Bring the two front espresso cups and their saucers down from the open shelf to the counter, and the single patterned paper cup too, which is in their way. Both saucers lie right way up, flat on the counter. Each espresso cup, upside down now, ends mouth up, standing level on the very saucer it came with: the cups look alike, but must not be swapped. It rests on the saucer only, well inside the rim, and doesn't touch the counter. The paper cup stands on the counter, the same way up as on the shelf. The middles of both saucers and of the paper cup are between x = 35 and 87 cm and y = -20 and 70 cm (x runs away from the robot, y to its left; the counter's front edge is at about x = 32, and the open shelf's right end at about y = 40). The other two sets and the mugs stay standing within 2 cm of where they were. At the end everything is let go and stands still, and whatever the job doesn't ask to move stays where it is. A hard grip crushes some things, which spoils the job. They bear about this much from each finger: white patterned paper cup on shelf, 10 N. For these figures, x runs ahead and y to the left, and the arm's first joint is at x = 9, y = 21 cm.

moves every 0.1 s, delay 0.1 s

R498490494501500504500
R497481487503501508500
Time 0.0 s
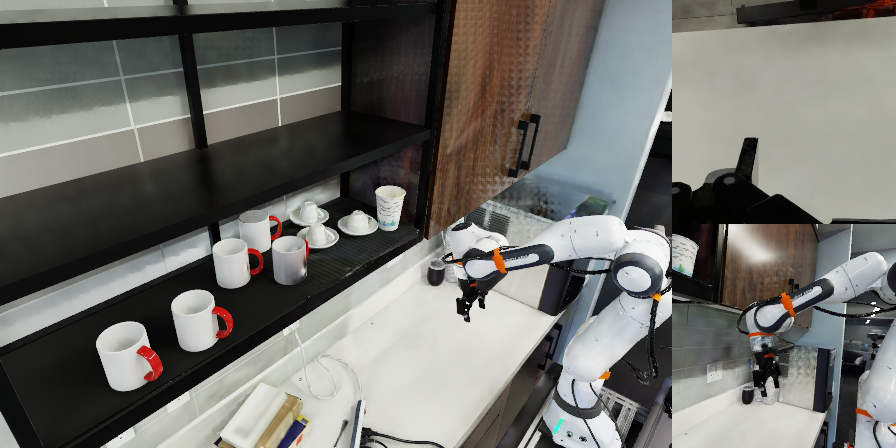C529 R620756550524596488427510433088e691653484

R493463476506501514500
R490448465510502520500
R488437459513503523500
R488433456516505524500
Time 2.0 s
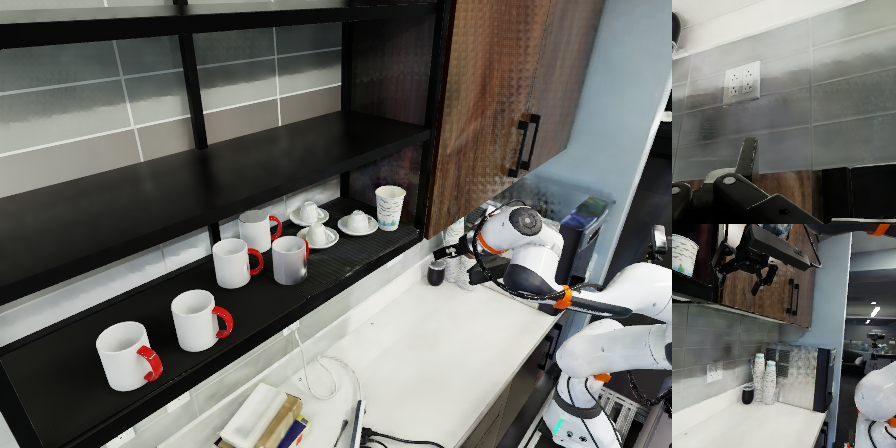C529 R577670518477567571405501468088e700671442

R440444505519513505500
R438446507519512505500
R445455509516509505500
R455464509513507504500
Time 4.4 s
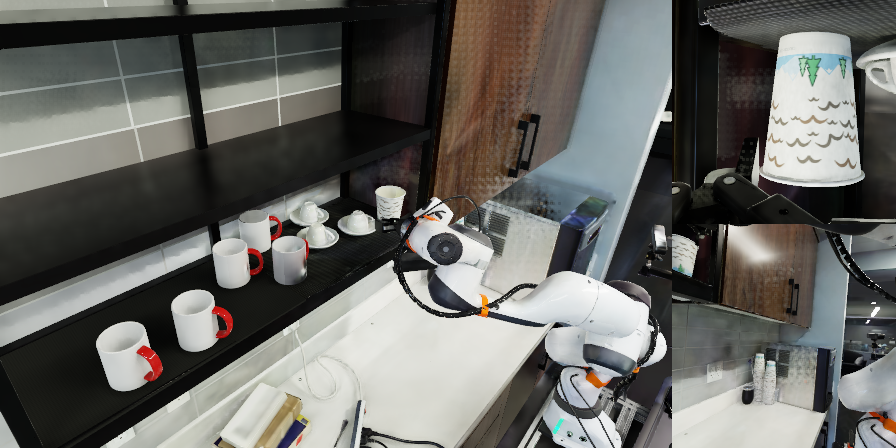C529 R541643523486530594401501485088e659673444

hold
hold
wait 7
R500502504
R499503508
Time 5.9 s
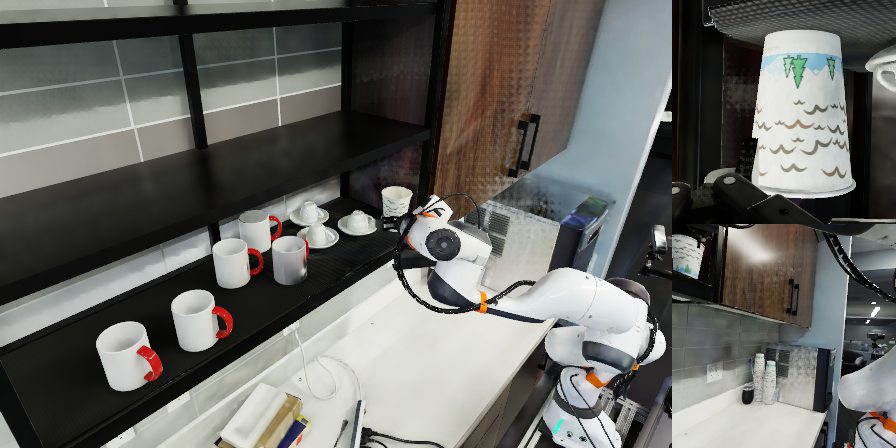C529 R542644526488532594401501487088e659672446

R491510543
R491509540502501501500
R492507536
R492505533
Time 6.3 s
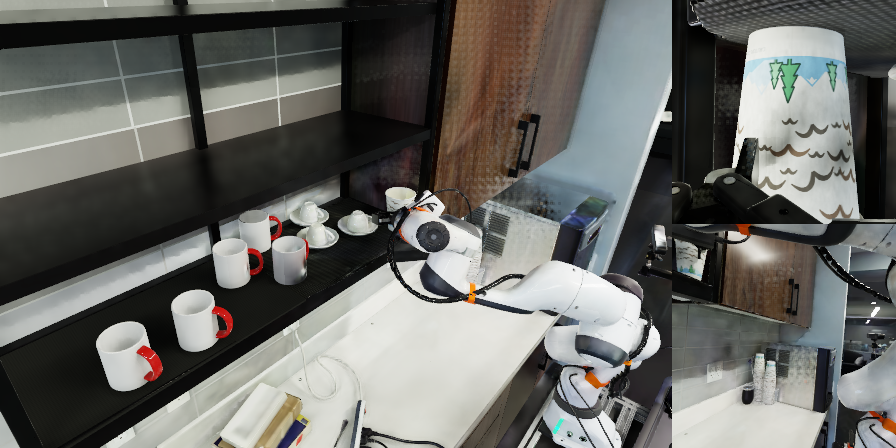C529 R541646538490532594401500489088e656671449

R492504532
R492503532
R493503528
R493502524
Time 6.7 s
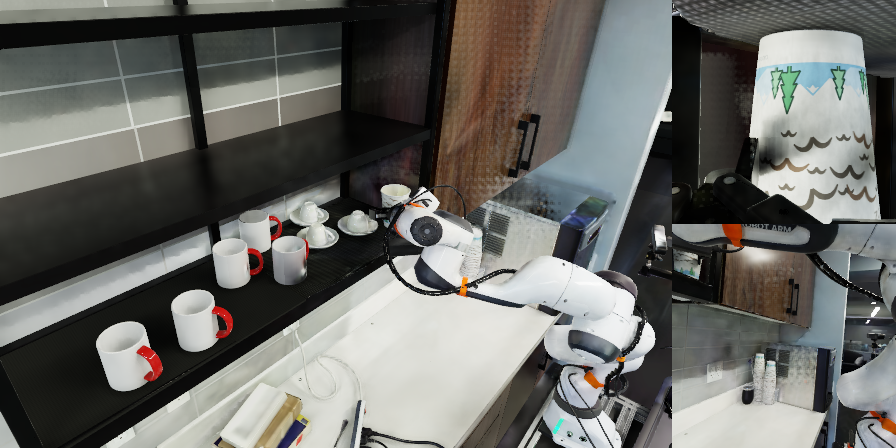C529 R540647546490532594401500490088e654670452

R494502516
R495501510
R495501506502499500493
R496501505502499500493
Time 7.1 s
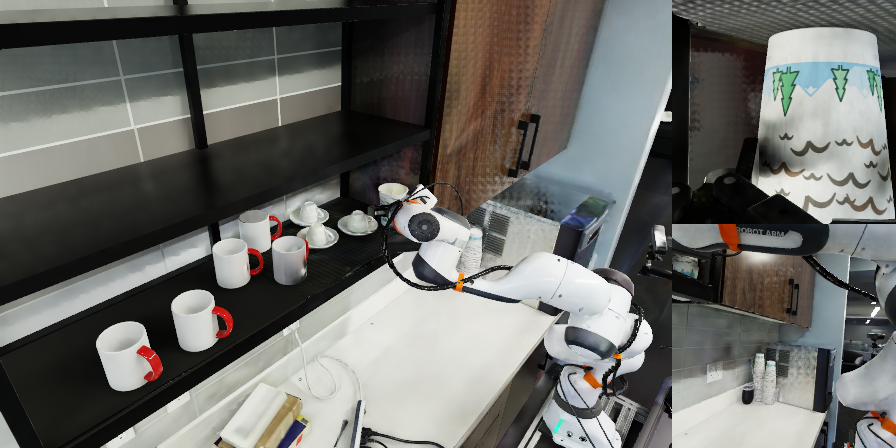C529 R539648550490532594401500490087e653670453

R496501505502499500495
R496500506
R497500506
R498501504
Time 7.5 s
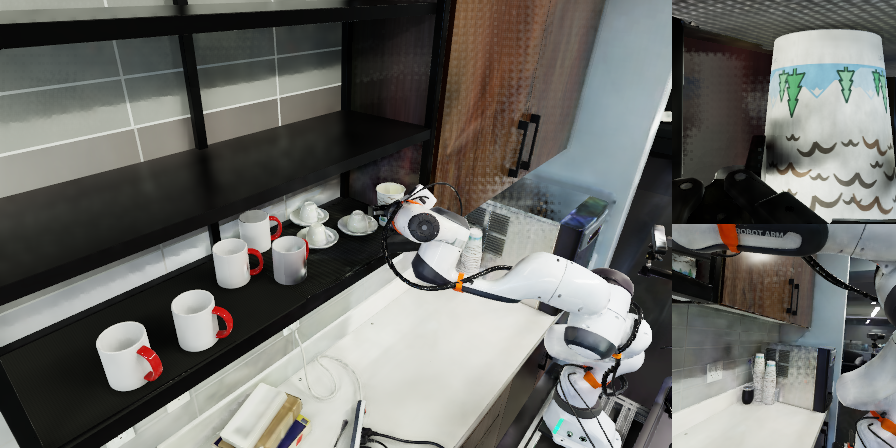C529 R538648551489532594401500489081e653670454

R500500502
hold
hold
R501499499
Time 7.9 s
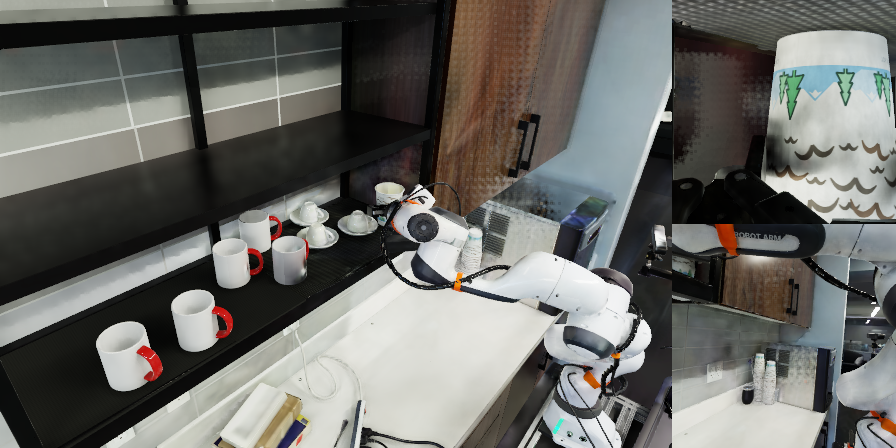C529 R538648552489531594401500488081e652670454

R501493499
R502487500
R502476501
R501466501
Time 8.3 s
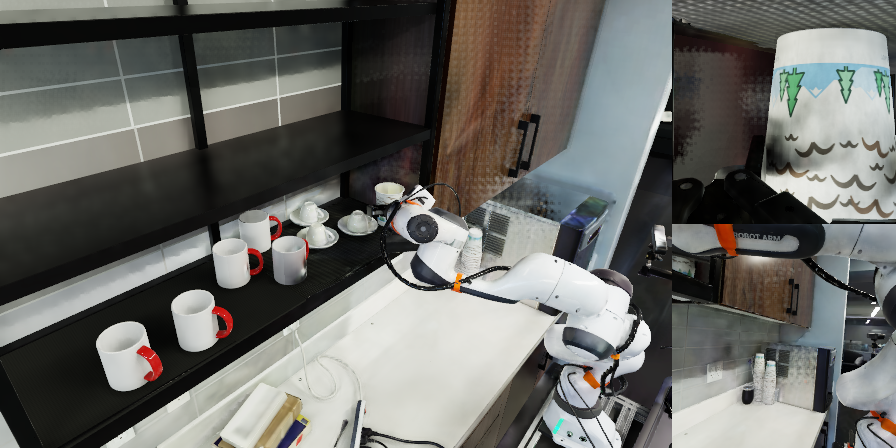C529 R538647552489530595401500489081e652670454

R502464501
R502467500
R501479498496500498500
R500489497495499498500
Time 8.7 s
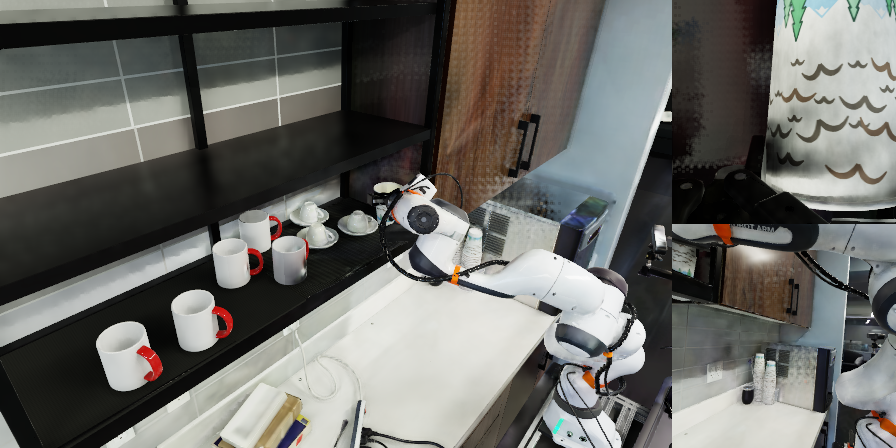C529 R538637553490526596401499490081e649670456

R500495497495499498500
R501498497494498499500
R501500498494498499500
R502500498494498499500
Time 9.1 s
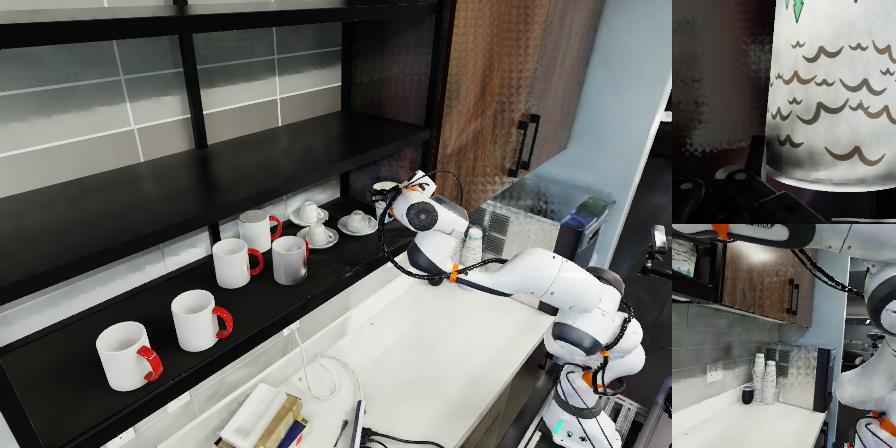C529 R538635552490526596401500490081e648670457

R501499498495499499500
R500499499497499499500
hold
hold
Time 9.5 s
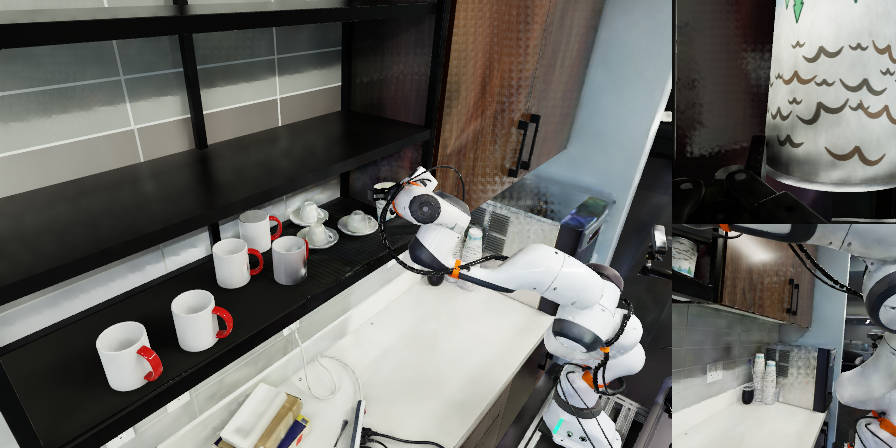C529 R538635552489531595401500489081e649669459

hold
hold
hold
hold
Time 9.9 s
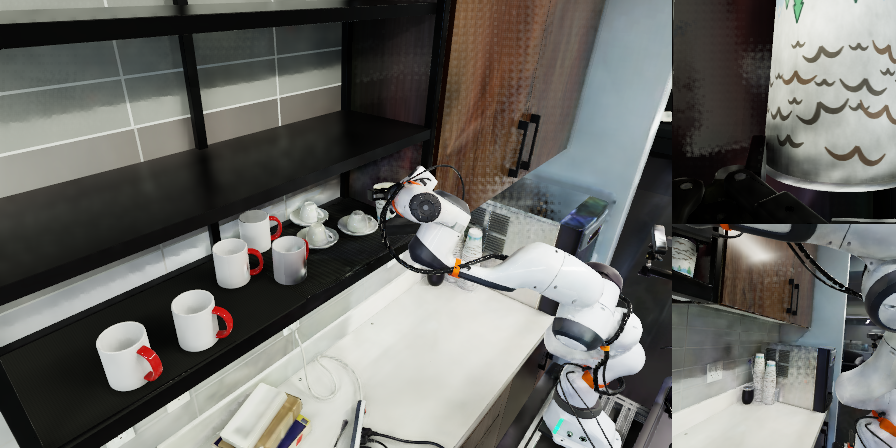C529 R538635552489531594401500488081e649669459

hold
R501500500501501500507
R501500500501501500507
R501500500501501500505
hold
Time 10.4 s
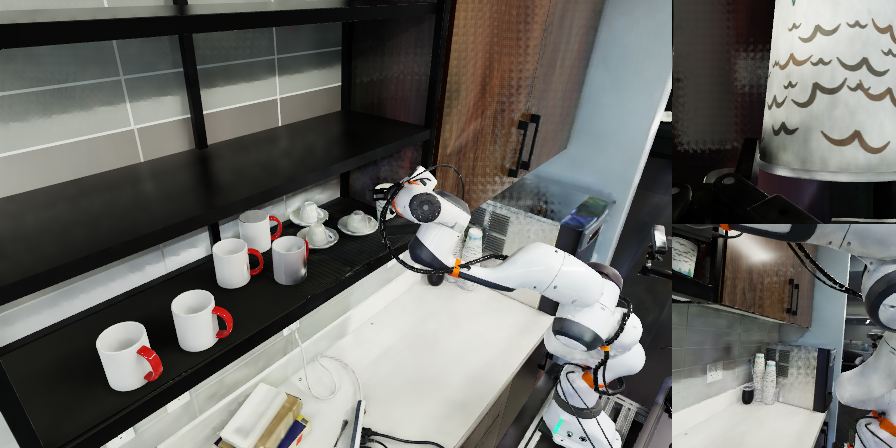C529 R538635552489531594401500488088e649669459

hold
hold
hold
hold
